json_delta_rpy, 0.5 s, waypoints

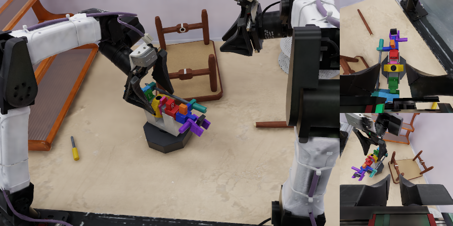R 384 -169 254, 20 96 -20, 96 -15 24, 26. L 299 -6 148, -42 -75 -51, -87 49 0, 77. Camera -250 -196 701, 65 21 -73, 14 -98 -16

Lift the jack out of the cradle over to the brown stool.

{"right": {"position": {"x": 0.1, "y": 0.0, "z": -0.2}, "rotation": {"roll": 0.0, "pitch": 0.1, "yaw": 0.0}}, "left": {"position": {"x": 0.9, "y": 5.3, "z": -20.7}, "rotation": {"roll": -0.6, "pitch": 1.1, "yaw": 0.0}, "grip": 0.88}}
